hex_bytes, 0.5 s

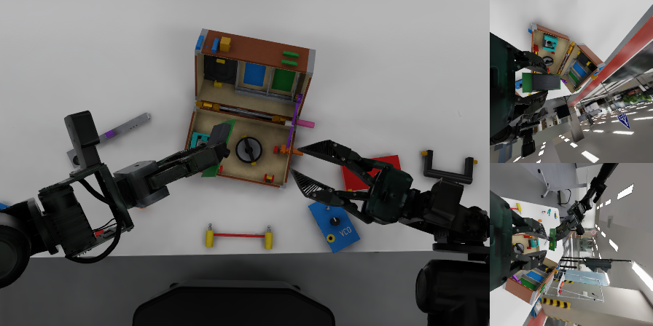R 96 644 116, -91 10 40, 40 -1 91, 32. L -35 683 144, 77 43 47, 54 -83 -12, 48. Camera 843, 2 98 17, 100 -2 0

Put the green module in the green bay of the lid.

80B8028067F68067FBA977B89BE8F156C772674F66
